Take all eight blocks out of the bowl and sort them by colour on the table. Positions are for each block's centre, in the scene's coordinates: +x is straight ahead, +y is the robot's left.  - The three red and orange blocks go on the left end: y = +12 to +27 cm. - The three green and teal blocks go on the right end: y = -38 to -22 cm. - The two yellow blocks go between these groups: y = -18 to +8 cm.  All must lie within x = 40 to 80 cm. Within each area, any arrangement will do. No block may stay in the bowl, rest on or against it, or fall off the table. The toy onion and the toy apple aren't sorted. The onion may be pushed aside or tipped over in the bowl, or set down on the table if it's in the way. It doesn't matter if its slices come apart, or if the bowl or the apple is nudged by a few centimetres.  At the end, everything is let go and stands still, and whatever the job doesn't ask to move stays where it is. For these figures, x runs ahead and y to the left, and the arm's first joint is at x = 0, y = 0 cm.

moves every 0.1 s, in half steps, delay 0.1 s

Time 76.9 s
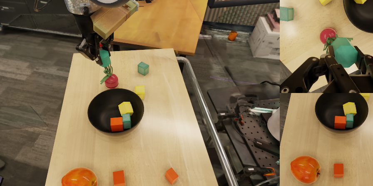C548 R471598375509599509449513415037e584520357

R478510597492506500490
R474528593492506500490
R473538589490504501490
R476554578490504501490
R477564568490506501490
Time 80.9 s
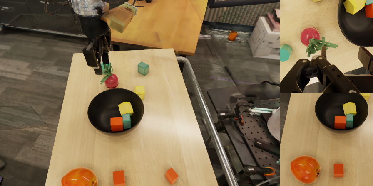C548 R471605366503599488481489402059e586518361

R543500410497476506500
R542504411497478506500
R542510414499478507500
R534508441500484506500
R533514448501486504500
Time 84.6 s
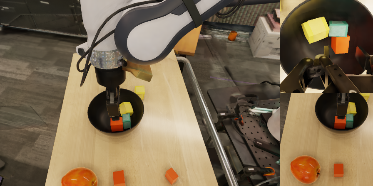C548 R482623338502599484509484402051e592513355

R489524491
R489516494
R489510494
R490510496
R490510496
R490510496
R492520494
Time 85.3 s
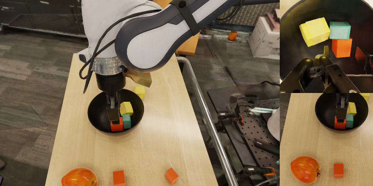C548 R481626337502599484509484402051e590514355

R492528494
R493532496
R494532497
R496526499
R497522500
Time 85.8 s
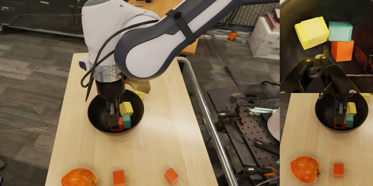C548 R481631335502599484510484402051e588516355

R497514503501500501460
R499508504503500500460
R499504504503500500460
R501500504503500500462
R501500504503500500471
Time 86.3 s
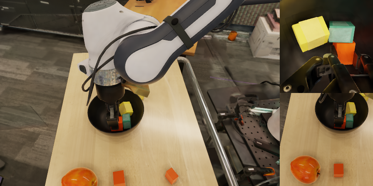C548 R480633335502599483509483402029e587517355

R501500504503500500472
R501482507503500500472
R503464509503500500472
R503426514
R501392518
R513380504503508497490
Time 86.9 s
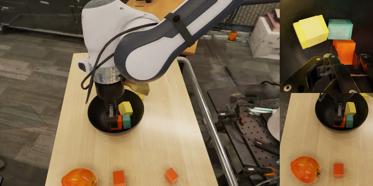C548 R480630335500599484510484402028e588516354

R524380490504516496490
R538410462506524494490
R548440438507528493490
R556470428509528494490
R558488434509526494490
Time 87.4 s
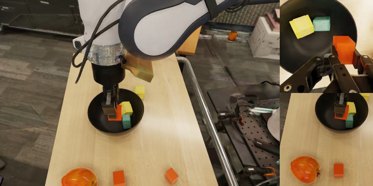C548 R482613330499599486501486401028e596510352

R553496448509524494490
R537496472506518497490
R528496483506518500490
R524496487506516500490
R523494486506516500490
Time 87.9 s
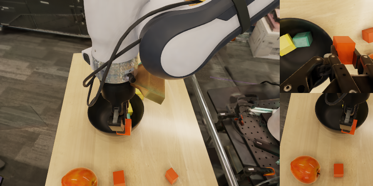C548 R488613320500599489490489401028e599508349

R523494483506514500490
R520492483504512501490
R520492486504512501490
R518494487504510501490
R520494489506510500490
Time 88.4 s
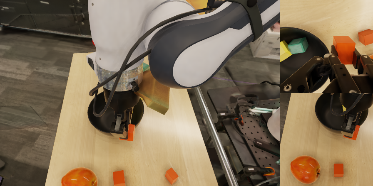C548 R490614317500600490485490402028e600508347

R516492493503508500490
R514492497503508500490
R510490501503506500490
R510490504503506500490
R510490504503506500490
